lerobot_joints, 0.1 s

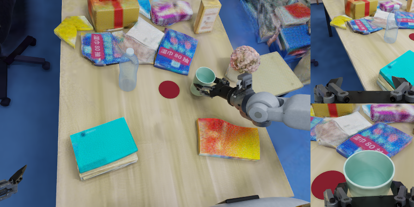R joints -150 -35 82 104 99 5 21, 602 -186 85, 77 29 -57, 35 -94 0, 74. L joints 134 -53 -110 -123 -53 34 50, 291 441 257, 74 -34 -59, -39 -92 5, 90. Camera 74 209 872, 48 -20 -85, -16 -98 14
{"right_j1.pos": -149.5, "right_j2.pos": -35.0, "right_j3.pos": 82.2, "right_j4.pos": 103.8, "right_j5.pos": 98.6, "right_j6.pos": 4.6, "right_j7.pos": 20.7, "right_grip.pos": 82, "left_j1.pos": 134.1, "left_j2.pos": -52.9, "left_j3.pos": -110.4, "left_j4.pos": -123.0, "left_j5.pos": -52.7, "left_j6.pos": 34.2, "left_j7.pos": 50.4, "left_grip.pos": 100}

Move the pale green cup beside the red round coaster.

{"right_j1.pos": -150.5, "right_j2.pos": -35.6, "right_j3.pos": 81.9, "right_j4.pos": 102.9, "right_j5.pos": 98.0, "right_j6.pos": 5.5, "right_j7.pos": 20.5, "right_grip.pos": 64, "left_j1.pos": 134.1, "left_j2.pos": -52.9, "left_j3.pos": -110.4, "left_j4.pos": -123.0, "left_j5.pos": -52.7, "left_j6.pos": 34.2, "left_j7.pos": 50.4, "left_grip.pos": 100}
